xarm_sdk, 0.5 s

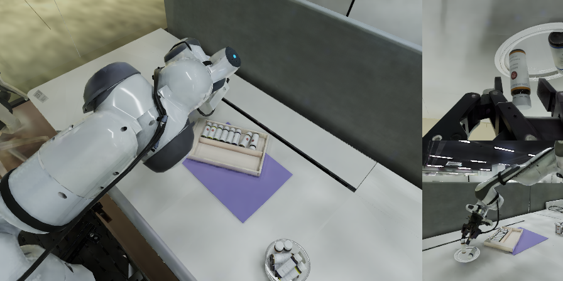R 669 334 63, -17 62 -77, -97 -26 0, 42. Camera 171 -336 833, 43 43 -79, 71 -71 0
arm.set_servo_cartesian([669.5, 334.5, 63.1, -179.8, 39.8, -74.7])
arm.set_gripper_position(425)

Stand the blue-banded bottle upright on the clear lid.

arm.set_servo_cartesian([663.7, 317.0, 110.2, -178.4, 32.1, -71.8])
arm.set_gripper_position(332)
